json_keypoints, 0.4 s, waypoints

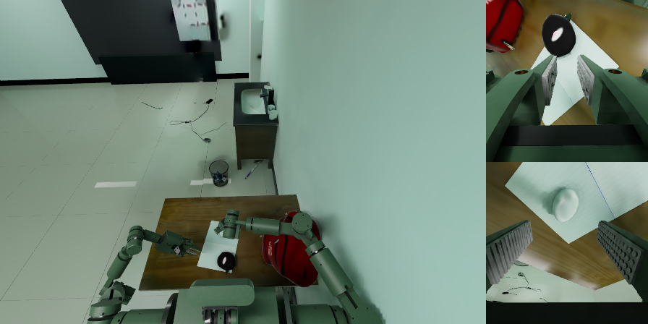R 487 65 141, 27 22 -94, -64 77 -1, 73. L 344 211 153, 0 -64 -77, -50 66 -56, 24. Camera -53 -62 1267, 69 0 -72, -2 -100 -2
{"right": {"points": [455.0, 39.1, 253.7, 516.8, 29.3, 141.2, 457.3, 100.8, 140.7]}, "left": {"points": [344.0, 288.1, 245.4, 333.2, 225.7, 141.1, 355.5, 196.4, 165.7]}}

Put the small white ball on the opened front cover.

{"done": true}
